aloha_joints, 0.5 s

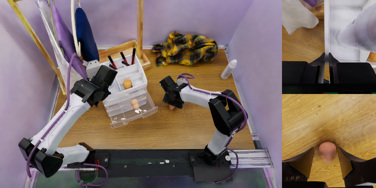R joints 34 101 59 -31 25 54, 312 -148 26, 46 -20 -87, -41 -91 -1, 59. L joints -33 70 75 -64 -35 -44, 265 229 242, 66 26 -70, 36 -93 0, 8. Camera -160 45 958, 50 -1 -87, -1 -100 0
[-0.582, 1.220, 1.307, -1.116, -0.616, -0.773, 0.10, 0.589, 1.765, 1.036, -0.533, 0.442, 0.944, 0.69]

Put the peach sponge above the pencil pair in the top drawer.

[-0.579, 1.226, 1.307, -1.122, -0.603, -0.775, 0.00, 0.587, 1.761, 1.007, -0.499, 0.443, 0.919, 0.30]
